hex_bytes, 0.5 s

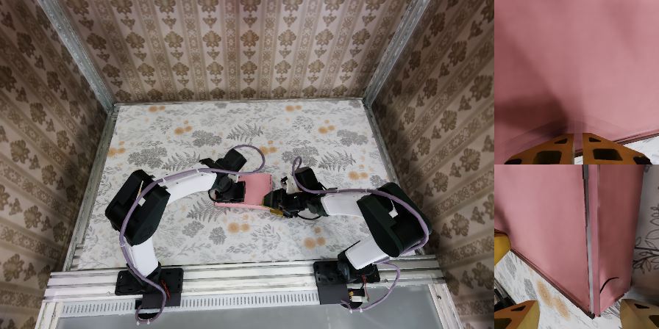R 87 901 372, -75 65 9, 65 76 -10, 46. L -19 893 398, 32 95 6, 95 -32 -6, 0. Camera 935, 1 86 52, 100 -1 0

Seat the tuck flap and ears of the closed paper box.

8148147F580080080080A7FF7FC7FF800800800FFF
